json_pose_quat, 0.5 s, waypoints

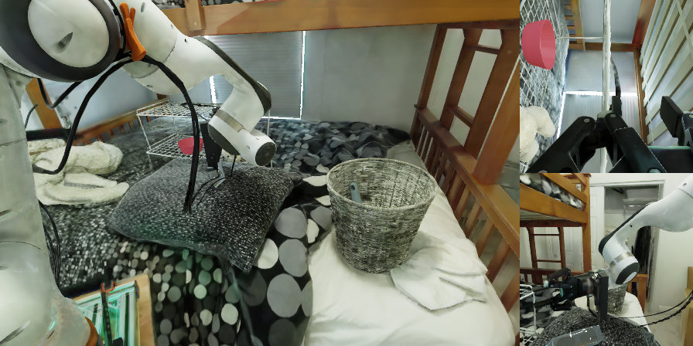R 431 517 352, -15 99 1, -1 -1 100, 44. Camera 247 -357 623, 32 81 -49, 92 -40 -5
{"arm": {"position": [0.431, 0.517, 0.352], "rotation": [0.050, 0.058, -0.702, -0.708], "gripper": 0.044}}

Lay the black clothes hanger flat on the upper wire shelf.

{"arm": {"position": [0.422, 0.505, 0.364], "rotation": [0.054, 0.051, -0.707, -0.704]}}
